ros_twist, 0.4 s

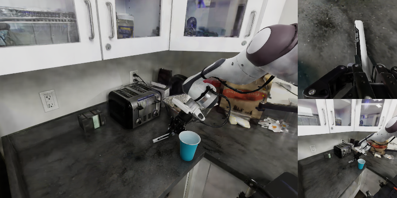R 640 -99 29, 3 71 -71, 100 -4 1, 19. Camera 72 333 591, 79 -42 -44, -46 -89 2

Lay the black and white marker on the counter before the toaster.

twist: {linear: {x: -0.001, y: -0.001, z: -0.015}, angular: {x: 0.00, y: 0.00, z: 0.00}}
gripper: {position: 0.000}
